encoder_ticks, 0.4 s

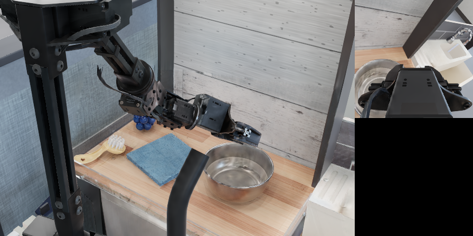R joints 15 1 48 -92 48 101, 315 -35 116, 61 -62 -50, -40 -78 48, 31. Camera -194 -283 522, 67 50 -55, 60 -80 0
2222,2064,2591,1002,2596,3195,31

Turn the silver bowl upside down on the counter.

2190,2038,2641,1019,2530,3352,32
